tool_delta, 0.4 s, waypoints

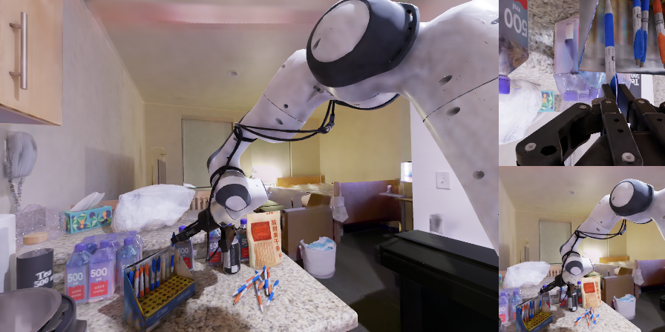R -250 234 630, -86 50 14, -15 2 -99, 11. Camera 417, 0 -1 100, 100 2 0

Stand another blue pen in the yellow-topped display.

R505497499502502499489
